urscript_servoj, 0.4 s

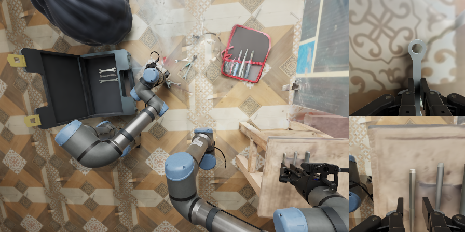R joints 13 -106 68 -52 -90 -84, 193 -534 555, 0 0 -100, 11 -99 0, 26. L joints 53 -72 118 -135 -93 -85, 470 66 26, -4 -4 -100, 74 -68 0, 10. Camera 470 -143 1175, -21 9 -97, 10 -99 -12
servoj([0.2285, -1.8504, 1.1852, -0.9035, -1.5710, -1.4681]) # right
rq_move(179) # right
servoj([0.9180, -1.2502, 2.0514, -2.3582, -1.6244, -1.4921]) # left
rq_move(226) # left

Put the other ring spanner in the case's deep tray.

rq_move(180) # right
servoj([0.9189, -1.2921, 2.0296, -2.2989, -1.6243, -1.4910]) # left
rq_move(254) # left
